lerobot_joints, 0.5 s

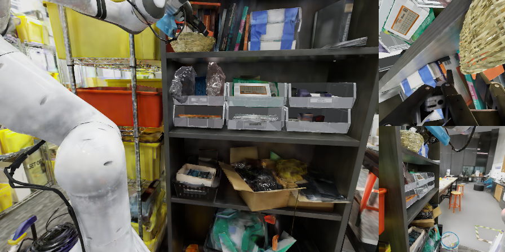R joints -20 -42 32 -127 13 156 40, 525 191 457, 91 2 -42, 19 87 45, 34. Camera -98 -392 277, 66 71 -26, 73 -68 0
{"j1.pos": -20.0, "j2.pos": -41.8, "j3.pos": 32.3, "j4.pos": -127.1, "j5.pos": 12.9, "j6.pos": 156.5, "j7.pos": 39.5, "grip.pos": 38}

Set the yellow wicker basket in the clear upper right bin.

{"j1.pos": -21.1, "j2.pos": -40.9, "j3.pos": 34.2, "j4.pos": -127.8, "j5.pos": 12.4, "j6.pos": 158.5, "j7.pos": 39.3, "grip.pos": 38}
